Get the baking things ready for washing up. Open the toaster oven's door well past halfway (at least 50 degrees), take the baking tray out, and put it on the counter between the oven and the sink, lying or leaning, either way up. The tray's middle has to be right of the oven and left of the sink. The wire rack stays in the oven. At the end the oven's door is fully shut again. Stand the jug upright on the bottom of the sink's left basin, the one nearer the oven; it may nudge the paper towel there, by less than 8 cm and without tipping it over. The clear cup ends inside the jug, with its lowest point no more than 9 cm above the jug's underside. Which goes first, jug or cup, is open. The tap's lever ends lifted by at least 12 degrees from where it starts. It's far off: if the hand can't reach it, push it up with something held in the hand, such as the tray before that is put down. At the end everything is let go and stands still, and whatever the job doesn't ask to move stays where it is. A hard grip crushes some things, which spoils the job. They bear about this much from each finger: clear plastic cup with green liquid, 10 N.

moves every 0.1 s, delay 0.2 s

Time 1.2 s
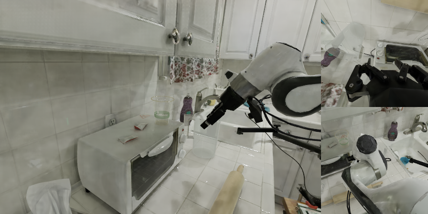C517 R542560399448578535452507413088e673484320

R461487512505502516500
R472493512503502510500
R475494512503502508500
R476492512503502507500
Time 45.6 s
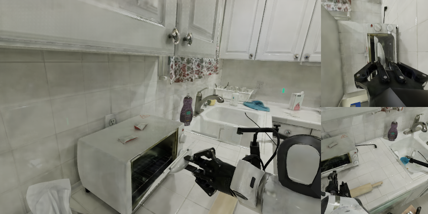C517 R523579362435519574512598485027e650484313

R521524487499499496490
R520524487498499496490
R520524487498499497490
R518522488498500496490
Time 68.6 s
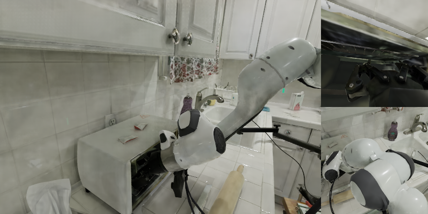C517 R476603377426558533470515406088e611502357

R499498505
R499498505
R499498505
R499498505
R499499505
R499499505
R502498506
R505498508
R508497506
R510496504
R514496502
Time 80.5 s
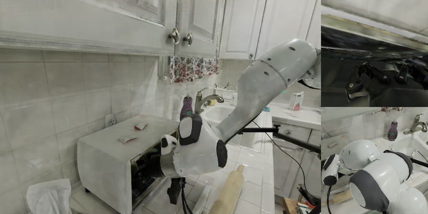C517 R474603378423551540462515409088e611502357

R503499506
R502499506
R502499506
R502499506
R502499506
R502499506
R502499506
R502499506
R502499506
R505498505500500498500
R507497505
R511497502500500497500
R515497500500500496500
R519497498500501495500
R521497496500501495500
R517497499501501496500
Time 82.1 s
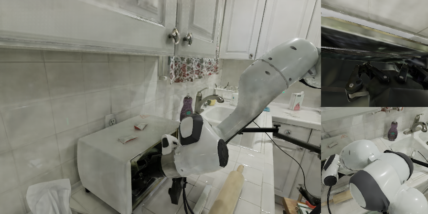C517 R475603377424551539463515408088e612501356

R517496500501500496500
R515496501501500496500
R515496501500501496500
R515496502500501496500
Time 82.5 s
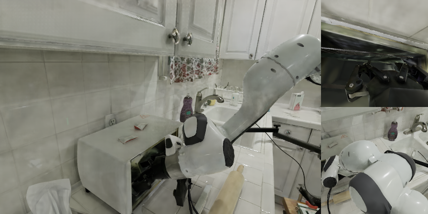C517 R479603375425553539463515408088e613499354

R515496502501501496500
R514496502501501496500
R512496503501501496500
R510496505501500497500
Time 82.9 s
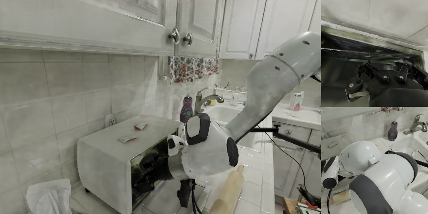C517 R481603373426555539463516408088e615497353

R507496506
R506496507
R505496508
R504496508
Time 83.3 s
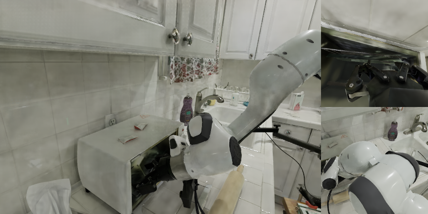C517 R483603372427556539463516408088e616497352

R504496508
R503496508
R503496508
R503496508
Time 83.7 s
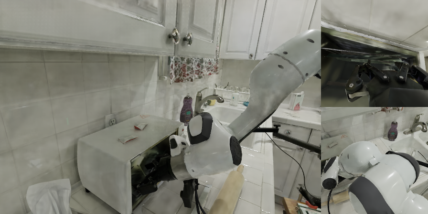C517 R483603372427557538464516408088e616496352

R503496508
R503496508
R503496508
R503496508
R503496508
R503496508
R508496506501501498500
R512496504501501497500
R516496502501501496500
R519496502501501496500
R520496501501500495500
R521496501502500495500
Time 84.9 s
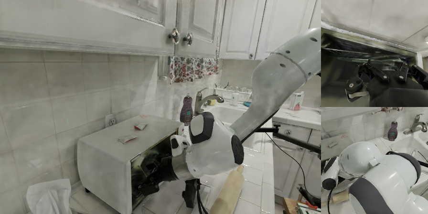C517 R485603371428558538464517408088e617495351

R521496502502500495500
R519494502502500496500
R500500500500500500500
R500500500
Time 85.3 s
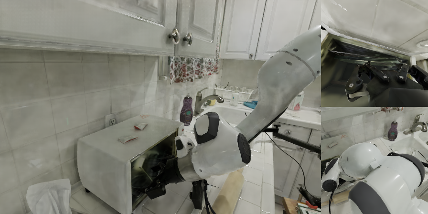C517 R490604369431561538466518408088e619494349

R497500501
R496500501
R496500501
R497498502
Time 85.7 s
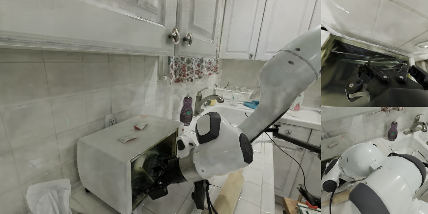C517 R491604369431562538467519408088e620493348

R498496504500502501500
R498494505
R499492506
R501491507500502500500
R503490507
R507489506500501499500
R510489505
R512489505500501498500
R513489505
R513489505
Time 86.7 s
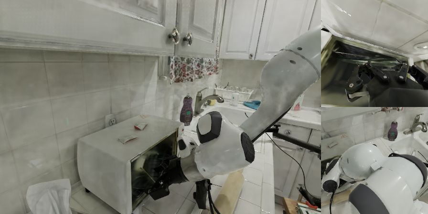C517 R493604369432563537467519407088e621492347

R513489504500501499500
R508489504
R507489501
R505489498499500499500
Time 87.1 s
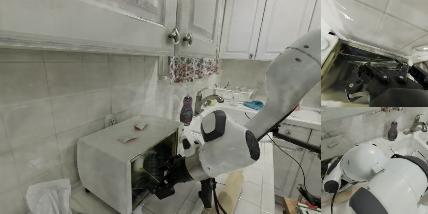C517 R497604369433564538467520408088e623491346

R501487494
R500485492
R499483491
R499483491500497501500
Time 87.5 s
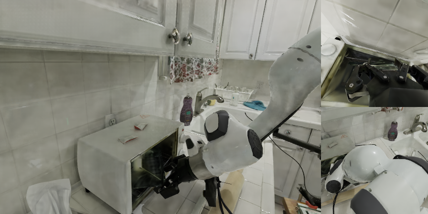C517 R501606371436566538466520408088e625490345

R496482491
R493482491500497502500
R490482491500498502500
R489482491500498502500
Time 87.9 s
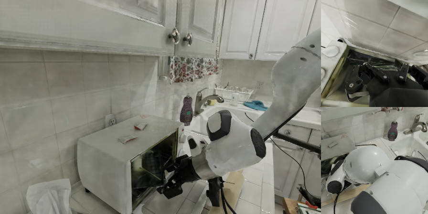C517 R504606371436567538466520408088e626490344

R489483490500498502500
R489483490500497502500
R489484491500498502500
R490487493
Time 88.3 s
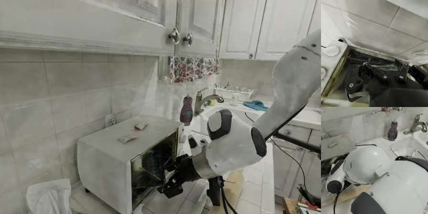C517 R504605371436567538466520408088e626489344

R492493495
R495498497
R497502499
R499504501
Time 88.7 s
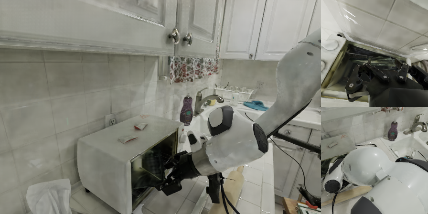C517 R502601369435566537467520408088e627488342

R499504501
R499504501
R499504501
R499503501
R499502501
R499501501
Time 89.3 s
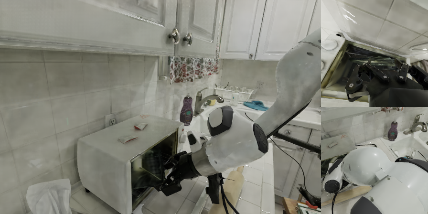C517 R502601369435566537467520408088e627489342

hold
hold
hold
hold
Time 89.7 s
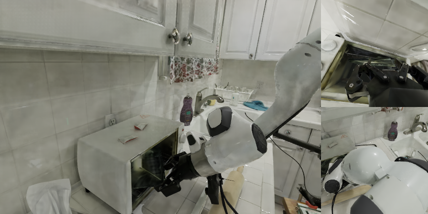C517 R501602369435566537467519408088e627489343

R501493494502498499500
R502486486504497499500
R507483482509492497486
R512481480514488495486
R519482482518485493478
R524484484520484492487
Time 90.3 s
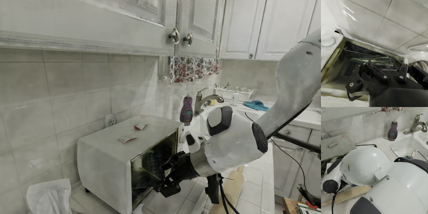C517 R500600366434566536473524407081e627488341

R525486486521484492480
R524488487521484492488
R521492490521484492487
R517496493522483492493
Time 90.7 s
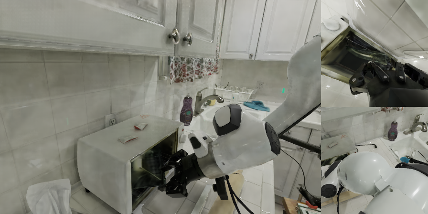C517 R503596362433564537491542410060e631486337

R514499496522483492491
R511502498523483492500
R509503499523483493493
R507503499523483493500
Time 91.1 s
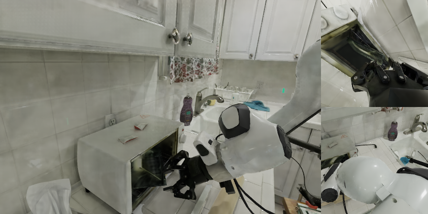C517 R506596360432563537511558419047e634485334

R506503498523483493493
R505503498522483493500
R504504498522483493493
R504505498522483493500
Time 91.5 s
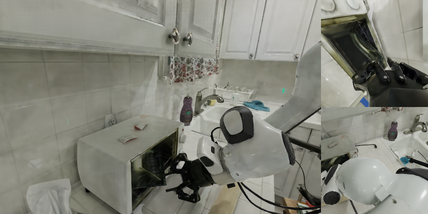C517 R507598359430562537530572437039e633485334

R503506498522483493493
R501508498522483493500
R500508498521483494495
R498509499521483494500
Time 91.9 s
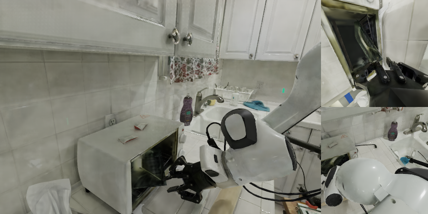C517 R508599359429560537545579459032e633486334

R499507499516488496500
R499504498510493498500
R499501497506496500500
R499499497503498501500
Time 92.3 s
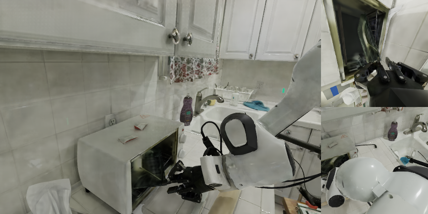C517 R508602360428559536556581481028e632486335

R499498498503499502500
R499498498
R500499498
R502500498
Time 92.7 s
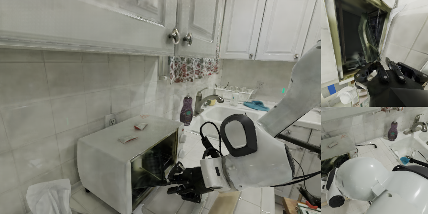C517 R507602360427558537556581484028e631486335

R502500499
R502500500
hold
hold
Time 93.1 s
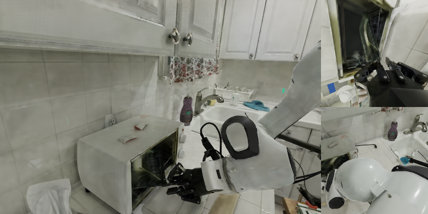C517 R507602359426557537556582486028e631486335

R501498500
R501498500
R501498500
R497499502
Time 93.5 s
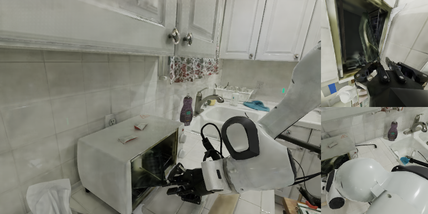C517 R507602359426557537555582485028e631486335

R493501505501498501500
R490502507501498502500
R486504509500498502500
R484507510500498502500
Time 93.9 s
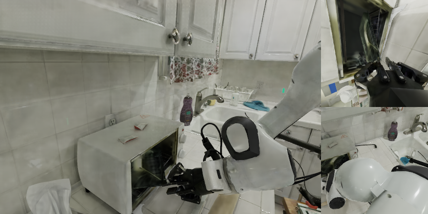C517 R507602360426556537555583486028e631486335

R482509511
R481511512499498501500
R480512513499498501500
R484510512
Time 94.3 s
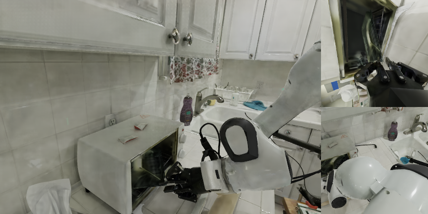C517 R504602361423552536552584489028e630487336

R488509510
R491503508500500502500
R492497507501499505500
R494492506502499507500
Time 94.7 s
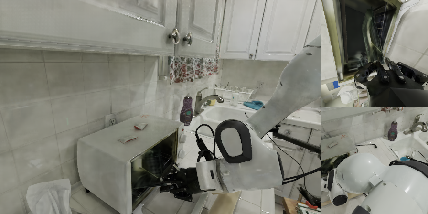C517 R501603363422551535551585490028e627488339

R495490505502499508500
R498488505503500509500
R500486505504500510500
R502484505504500510494
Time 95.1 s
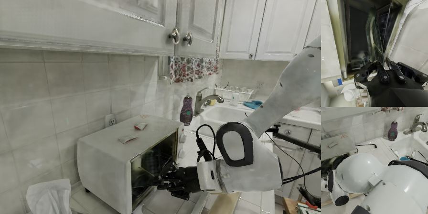C517 R499601363417544535545589493028e627488339

R503482505504500511494
R504481505505500511492
R504481505505500511500
R505487505504500508479
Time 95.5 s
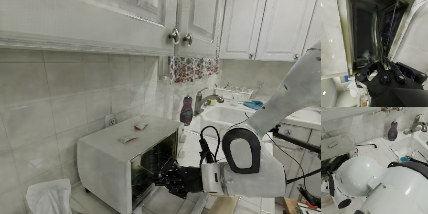C517 R498597363413534535535594496022e628488338

R505492505502500504481
R505496505501501502484
R504497505501501500493
R503498505
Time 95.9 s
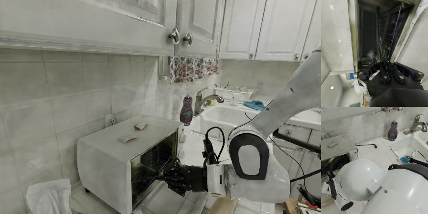C517 R499594363410525536527596500005e629487336

R503497505
R502498505
R502498505
R501498503
hold
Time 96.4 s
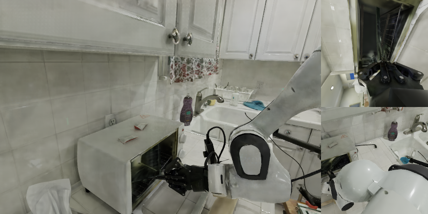C517 R499593364410525536527596500004e630487336

hold
hold
hold
hold
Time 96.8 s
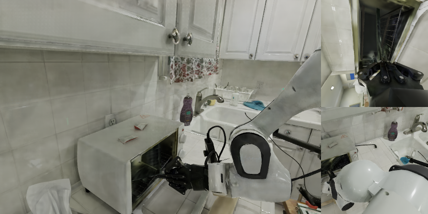C517 R499593364410525536526596500004e630487336

hold
hold
hold
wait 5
R500496494500504501496
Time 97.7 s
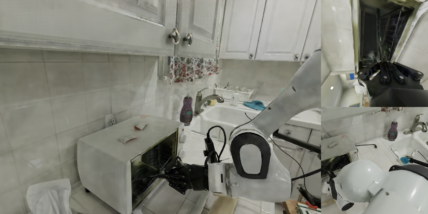C517 R499593364410525536527596501004e630487336

R500490488500507502496
R501485481500511503496
R501481476502513504496
R502481473502516505496
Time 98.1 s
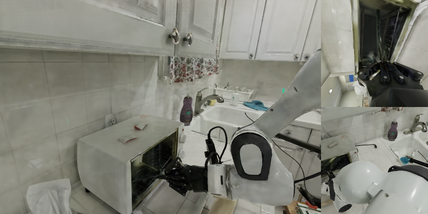C517 R500592363412526541527596498004e630486335

R504484471503518505496
R507487471503519504496
R509489471502520504496
R513491471501521503496
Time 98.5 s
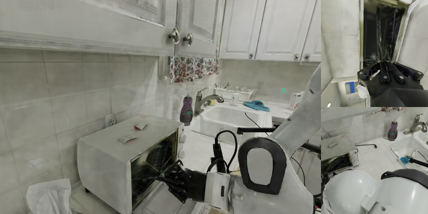C517 R500588355420524555524597493004e631486330

R515493470500522502496
R518492469498523501496
R520491468497523500496
R524487472494521498496
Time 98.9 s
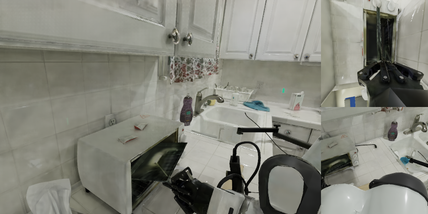C517 R507584347434522572519597487004e631486326

R526484477493519498496
R525482483494516498496
R516482492498510499496
R525475491496512498496
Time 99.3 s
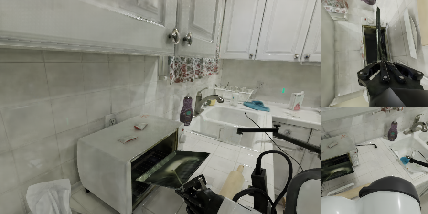C517 R515582338451529582516596475004e631486323

R536470489493515497496
R530472490495512498496
R518474492499507499496
R508481497503502500496
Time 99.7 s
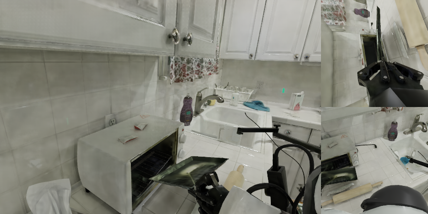C517 R523579335464538585514592464004e637485319

R503491501503501499496
R502496503503501498496
R502497503503501498496
R501498502502501498496
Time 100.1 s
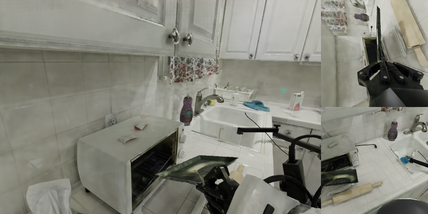C517 R526574333466539586512592463004e642484316

hold
hold
R498500499
R497499499
